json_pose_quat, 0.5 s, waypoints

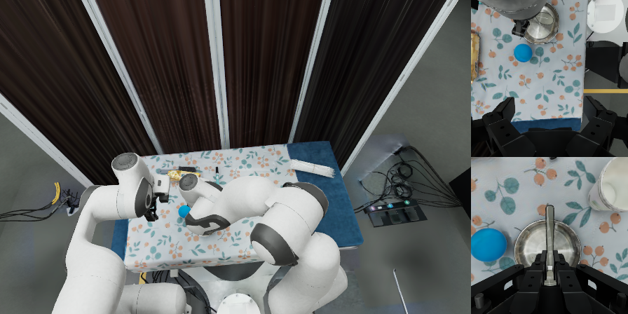R 376 91 111, 6 -5 -100, -32 -95 3, 7. L 328 247 311, 1 0 -100, -100 1 -1, 85. Camera -91 -40 1254, 55 -2 -84, -8 -100 -2
{"right": {"position": [0.376, 0.091, 0.111], "rotation": [0.020, 0.986, -0.161, 0.036], "gripper": 0.007}, "left": {"position": [0.328, 0.247, 0.311], "rotation": [0.003, -0.703, 0.711, -0.003], "gripper": 0.085}}

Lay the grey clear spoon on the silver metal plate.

{"right": {"position": [0.364, 0.095, 0.066], "rotation": [0.006, 0.985, -0.168, 0.042], "gripper": 0.000}}
